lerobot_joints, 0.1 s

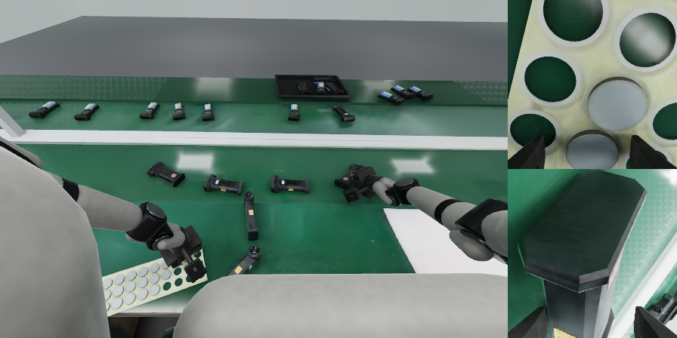R joints -26 36 -30 -48 -71 -18 4, 607 -356 33, 76 16 -64, 50 50 71, 44. L joints -65 51 -115 -92 -28 1 -28, 308 253 15, 0 -1 -100, -63 78 -1, 43. Torso joints 640. Base. Camera 67 62 649, 69 -1 -72, -1 -100 1
{"right_j1.pos": -25.9, "right_j2.pos": 35.8, "right_j3.pos": -30.3, "right_j4.pos": -48.3, "right_j5.pos": -71.1, "right_j6.pos": -17.9, "right_j7.pos": 3.8, "right_grip.pos": 48, "left_j1.pos": -65.4, "left_j2.pos": 51.5, "left_j3.pos": -114.8, "left_j4.pos": -92.2, "left_j5.pos": -27.6, "left_j6.pos": 0.6, "left_j7.pos": -27.8, "left_grip.pos": 48, "t1.pos": 640.0, "forward.pos": 0.0, "left.pos": 0.0, "turn_left.pos": 0.0}

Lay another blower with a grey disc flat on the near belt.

{"right_j1.pos": -23.0, "right_j2.pos": 39.9, "right_j3.pos": -29.6, "right_j4.pos": -55.0, "right_j5.pos": -69.1, "right_j6.pos": -17.5, "right_j7.pos": 2.8, "right_grip.pos": 49, "left_j1.pos": -65.4, "left_j2.pos": 51.5, "left_j3.pos": -114.8, "left_j4.pos": -92.2, "left_j5.pos": -27.6, "left_j6.pos": 0.6, "left_j7.pos": -27.9, "left_grip.pos": 48, "t1.pos": 640.0, "forward.pos": 0.0, "left.pos": 0.0, "turn_left.pos": 0.0}
